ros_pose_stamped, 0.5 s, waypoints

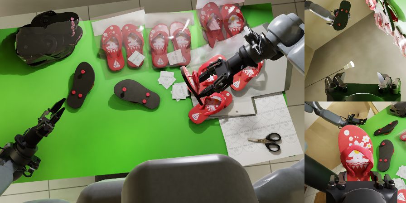R 326 -164 203, -37 78 -50, 81 1 -58, 59. L 329 264 161, 61 -75 26, 53 14 -84, 81. Camera 114 0 1339, 16 -2 -99, -10 -100 0
right_pose: {position: {x: 0.3256, y: -0.1636, z: 0.2035}, orientation: {x: -0.697, y: -0.516, z: -0.098, w: 0.489}}
right_gripper: {position: 0.0586}
left_pose: {position: {x: 0.3286, y: 0.2636, z: 0.1606}, orientation: {x: -0.049, y: 0.607, z: -0.654, w: 0.448}}
left_gripper: {position: 0.0811}

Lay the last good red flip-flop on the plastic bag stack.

right_pose: {position: {x: 0.3419, y: -0.3116, z: 0.1710}, orientation: {x: -0.743, y: -0.625, z: -0.038, w: 0.237}}
right_gripper: {position: 0.0436}
left_pose: {position: {x: 0.3287, y: 0.2637, z: 0.1607}, orientation: {x: -0.049, y: 0.608, z: -0.654, w: 0.448}}
left_gripper: {position: 0.0821}
